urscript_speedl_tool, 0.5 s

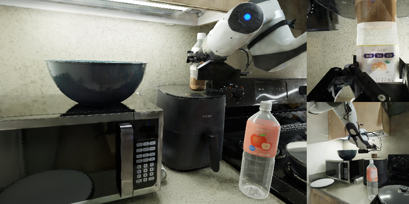R 179 2 780, -5 29 96, -100 1 -6, 57. Camera 415, 1 20 98, 100 -3 0

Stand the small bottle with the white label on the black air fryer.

speedl(in_tool([0.011, -0.001, 0.002, 0.00, 0.00, 0.00]), a=5)
rq_move(203)
